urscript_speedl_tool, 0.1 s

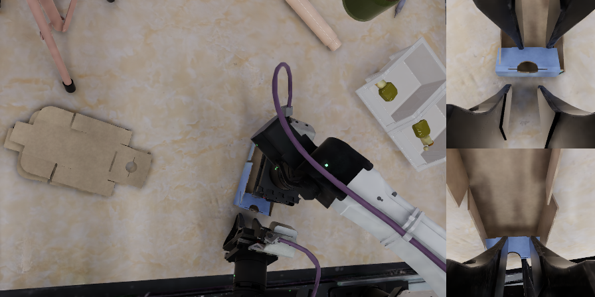R 247 669 -49, 3 100 -6, 96 -5 -29, 27. L 215 678 -107, 24 50 83, 96 1 -28, 33. Camera 703, 24 97 6, 97 -24 0

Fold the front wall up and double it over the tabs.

speedl(in_tool([0.004, -0.003, -0.002, 0.00, 0.00, 0.00]), a=5) # right
rq_move(183) # right
speedl(in_tool([0.005, 0.007, 0.000, 0.00, 0.00, 0.00]), a=5) # left
rq_move(162) # left
